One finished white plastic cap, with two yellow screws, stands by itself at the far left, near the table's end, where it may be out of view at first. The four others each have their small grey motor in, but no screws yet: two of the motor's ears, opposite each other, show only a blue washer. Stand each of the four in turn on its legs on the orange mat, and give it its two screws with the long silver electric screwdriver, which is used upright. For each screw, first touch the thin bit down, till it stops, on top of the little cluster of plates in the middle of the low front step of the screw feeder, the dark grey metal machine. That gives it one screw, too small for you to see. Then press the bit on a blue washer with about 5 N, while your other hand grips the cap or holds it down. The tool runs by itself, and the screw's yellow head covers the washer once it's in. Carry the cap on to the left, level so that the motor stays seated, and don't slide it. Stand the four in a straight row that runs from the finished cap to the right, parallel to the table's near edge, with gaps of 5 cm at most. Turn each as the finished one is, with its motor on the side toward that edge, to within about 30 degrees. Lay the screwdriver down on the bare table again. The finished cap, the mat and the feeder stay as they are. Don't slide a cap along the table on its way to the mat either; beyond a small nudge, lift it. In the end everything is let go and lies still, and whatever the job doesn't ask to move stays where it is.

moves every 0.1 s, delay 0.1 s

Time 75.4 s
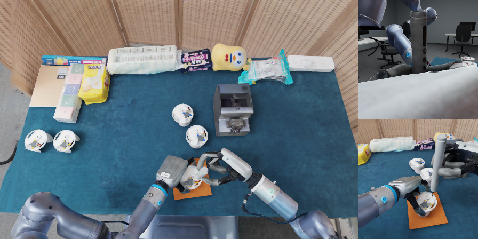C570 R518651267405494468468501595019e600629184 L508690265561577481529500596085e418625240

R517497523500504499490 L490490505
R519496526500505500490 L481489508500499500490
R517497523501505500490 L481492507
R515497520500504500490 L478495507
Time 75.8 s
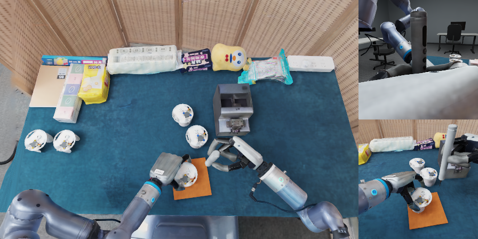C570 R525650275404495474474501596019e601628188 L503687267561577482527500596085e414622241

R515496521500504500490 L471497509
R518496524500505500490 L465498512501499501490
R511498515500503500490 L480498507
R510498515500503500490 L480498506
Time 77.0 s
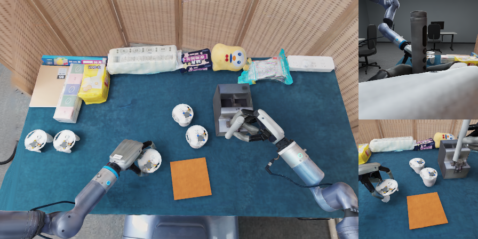C570 R543648298401496490490502599019e602626199 L470686280561577484525500597085e393599235

R513498521500504500490 L473499508
R517498525500505500490 L464500513501499501490
R510498515 L479499507
R507500513501502500490 L479499507
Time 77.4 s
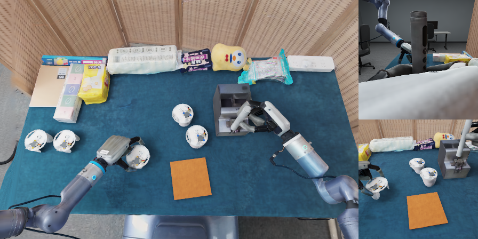C570 R548648305400496495495502600019e602625203 L459686284562577485523500597085e390594233

R509503516501503500490 L473499509
R511504519500504500490 L463500513501499502490
R505501512 L479500507
R504502507500502501490 L479500506
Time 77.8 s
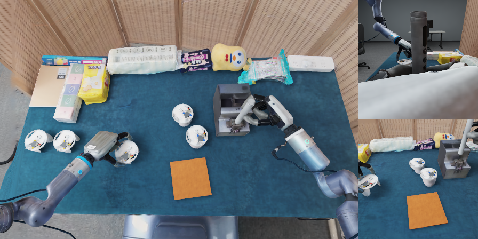C570 R552649311400497499499502600019e600626207 L448686288562577486522500597085e389591231

R505505506 L473500508
R507507507500502500490 L464501512
R503502505 L479500507501500501490
R502502502 L480499507
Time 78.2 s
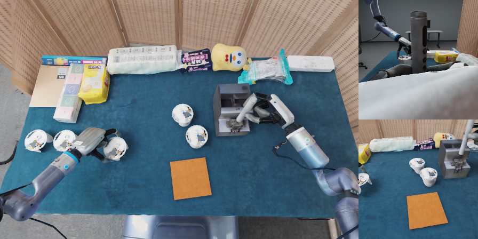C570 R554651313400497502502502600019e599626209 L437686292562577486521500598085e389589231

R502503501 L474499510
R503505501 L466500512
R502503501 L482499507
R501503500 L485502506501500501490
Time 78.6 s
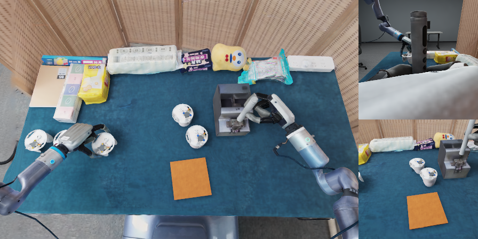C570 R555652313400496501501502600019e598626210 L426686296562577487521500598085e389590232

R501503500 L483503507
R501503500 L480504507
R501503500 L487503506
R501503500 L495501504
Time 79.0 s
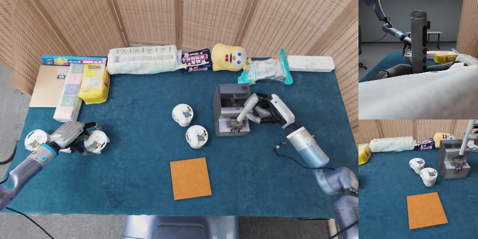C570 R555652313400496501501501600019e598626211 L418687299563577487519500598085e390593233

R501503501 L497504503
R501502501 L497506502
R501502500 L497506502
R500502500 L498505502
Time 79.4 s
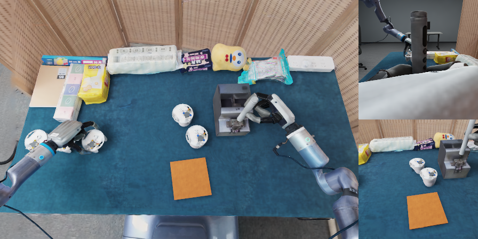C570 R555652313400496501501501600019e598626211 L416689300563577487520500598085e391595233

R500502500 L499504501
R501502500 L501504500
R501502500 L502505500
R500502500 L503506500
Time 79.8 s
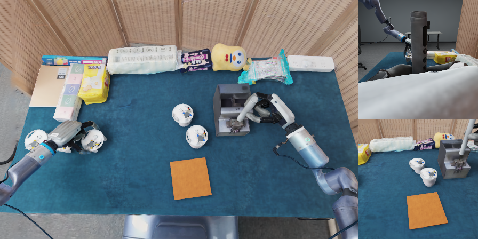C570 R555652314400496501501501600019e598626211 L415691300562577487520500598085e392598233

R500502500 L502504500
R500502500 L502501500
R500502500
R500502500
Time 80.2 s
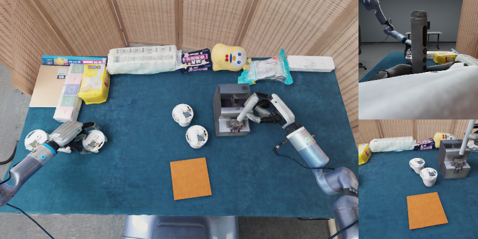C570 R555652314400496501501501600019e598626211 L415693300563577487520500598085e392600234

R500502500
R500502500
R500502500
R500502500
R500502500
R500498500 L500500500500499500520
R500493500 L500500500500499500520
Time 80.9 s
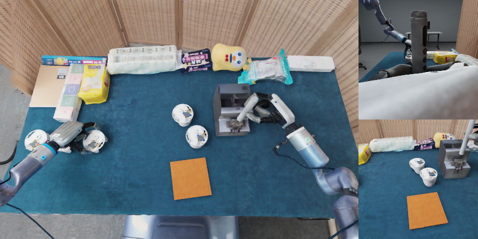C570 R555652314400496502502501600019e598626210 L416693300563577487520500598085e392600234

R501490499 L498499500500500500511
R500487499 L498500500
R499490500 L500493499
R499494500 L502484499
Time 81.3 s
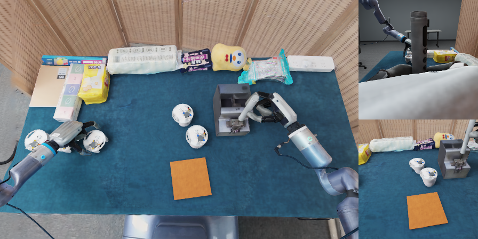C570 R555650314400498502502502600019e600625209 L416692300563577487521500598094e392597234

R499495500 L512479503
R498494500 L525479504500499500500
R498494500 L522485503
R498496500 L522493503
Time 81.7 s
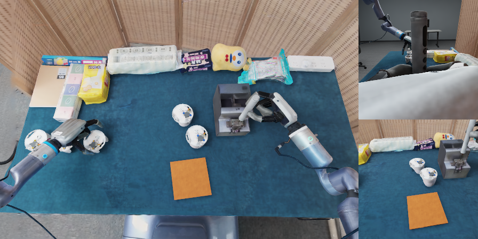C570 R555650314400497502502502600019e600625209 L423684300563577487520500598094e390590234

R499497500 L530499503500498501500
L537498504
L535498504
L535499504
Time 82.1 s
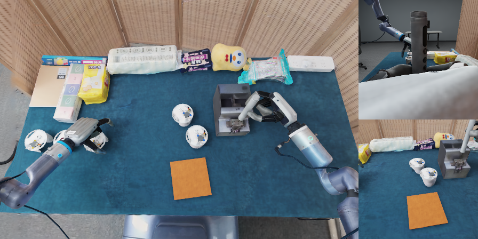C570 R555649314400497502502502600019e600625209 L435684301561578489518500598094e390588235

L537500502499499498500
L537499503
L538500503500498498500
L537499503
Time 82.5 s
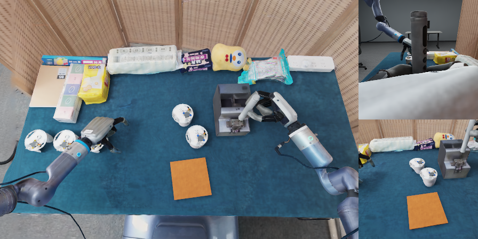C570 R555649314400497502502502600019e600625209 L448684301561578489518500598094e392590237

L537499502499498498500
L537499504
L537499503
L536499503500499498500
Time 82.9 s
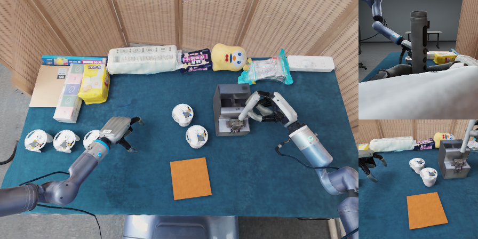C570 R555649314400497502502502600019e600625209 L464685302562578490516500599094e399595243

L537499503
L537500502500498499500
L536500503
L537500503
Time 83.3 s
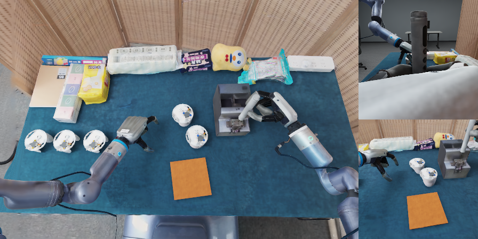C570 R555649314400497502502502600019e600625209 L479685302563577491514500599094e407599250

L536499503
L535499503500499499500
L536500503
L536500502500499500500
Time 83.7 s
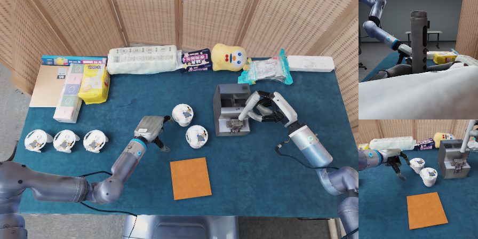C570 R555649314400497502502502600019e600625209 L492685303563577491514500599094e417603254

L534500502
L531499503500498499500
L526500502
L521500501
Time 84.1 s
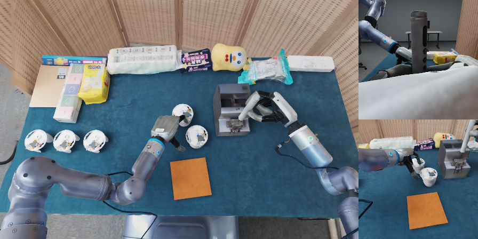C570 R555649314400497502502502600019e600625209 L506685303564577492512500599094e428606258

L513500501
L511499502
L511500502
L511499501
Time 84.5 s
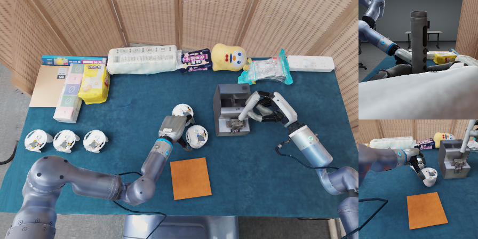C570 R555649314400497502502502600019e600625209 L511685303564577493512500599094e433608258

L508499501
L507499501
L507500501
L507500501
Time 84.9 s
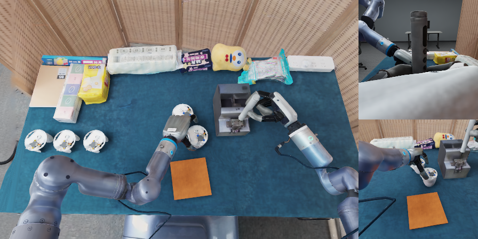C570 R555649314400497502502502600019e600625209 L514685303564577493511500599094e436608258

L507500501
L506499500
L503499500
hold
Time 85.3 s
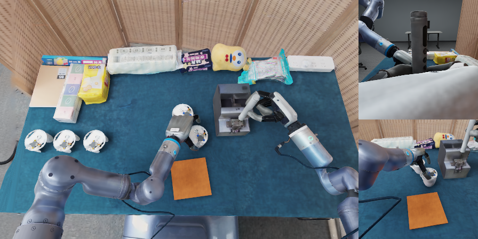C570 R555649314400497502502502600019e600625209 L516685303564577492512500599094e438609258

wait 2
L501506501
L501510501
L501511499
L499509499
